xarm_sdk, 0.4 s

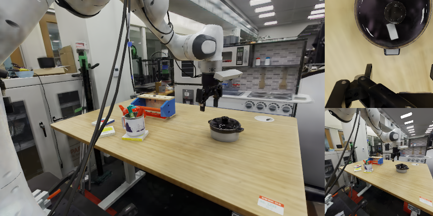R 695 -179 112, 1 2 -100, -94 35 0, 88. Camera -20 -415 348, 79 55 -29, 55 -83 -6
arm.set_servo_cartesian([695.1, -179.5, 112.0, -179.8, 1.2, -110.6])
arm.set_gripper_position(844)

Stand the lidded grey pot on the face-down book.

arm.set_servo_cartesian([701.7, -181.9, 98.9, -180.0, 0.1, -107.9])
arm.set_gripper_position(846)
